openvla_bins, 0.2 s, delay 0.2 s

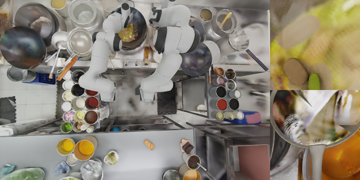R 234 -641 881, -8 2 100, 100 3 8, 11. L -97 -793 1048, -4 -15 99, -62 78 9, 25. Camera 1053, 8 -7 -99

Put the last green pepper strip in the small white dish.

128 128 128 128 128 128 0 128 128 131 128 128 128 83
